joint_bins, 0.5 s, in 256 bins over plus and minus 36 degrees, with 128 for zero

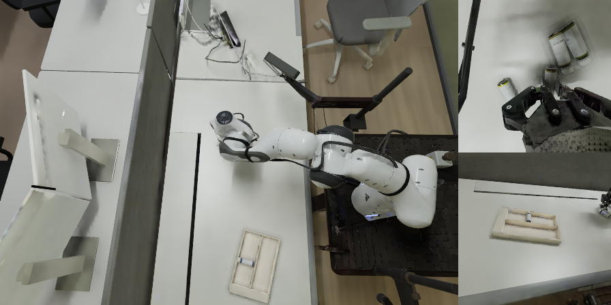R joints -16 66 -12 -69 17 134 -24, 677 -307 19, 0 0 -100, 15 99 0, 23. Camera 649 151 1325, 0 -30 -95, -100 -1 0

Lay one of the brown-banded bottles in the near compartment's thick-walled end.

149 72 124 60 126 140 128 0
